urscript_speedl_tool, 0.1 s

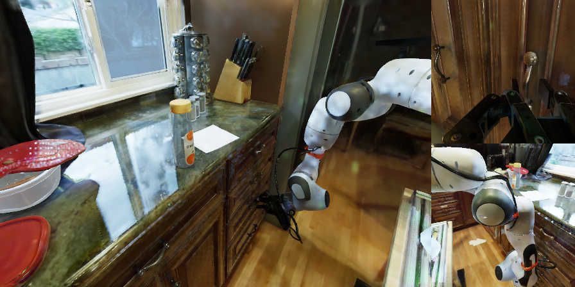R 220 784 767, -68 56 47, -46 -83 32, 34. Camera 338, 0 48 87, 100 0 0

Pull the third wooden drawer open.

speedl(in_tool([0.001, 0.002, 0.007, 0.00, 0.00, 0.00]), a=5)
rq_move(157)
